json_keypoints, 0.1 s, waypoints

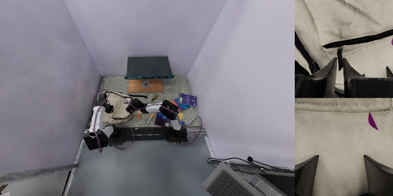R 237 177 67, 27 83 -49, 95 -31 -1, 70. L 184 327 126, 26 15 -95, 90 -41 18, 10. Camera -180 12 975, 51 -3 -86, -2 -100 3
{"right": {"points": [204.1, 77.3, 125.1, 193.9, 191.0, 66.9, 279.2, 162.9, 66.3]}, "left": {"points": [152.1, 308.4, 240.1, 197.3, 320.9, 128.6, 170.4, 333.1, 123.1]}}

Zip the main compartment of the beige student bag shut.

{"right": {"points": [206.0, 71.7, 123.0, 197.0, 184.1, 61.8, 282.4, 154.2, 61.2]}, "left": {"points": [151.2, 308.4, 242.0, 191.6, 320.6, 129.2, 173.7, 328.8, 125.5]}}
